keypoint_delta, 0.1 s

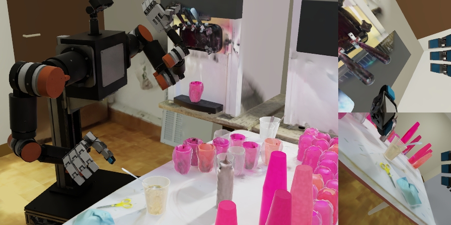R -255 724 1372, 74 62 -27, 35 -2 94, 141, tips -102 -34 150, -162 -199 128, -134 -218 125, -105 -237 123. L 5 175 2199, 49 -13 86, -86 -24 46, 114, tips -103 45 145, -140 179 140, -110 195 139, -78 206 138. Camera 862, 0 34 94, 100 0 0

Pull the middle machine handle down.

Rt500500500i500500500m499499499r500500500 L507496508497499502504501498t500500500i500500500m500499500
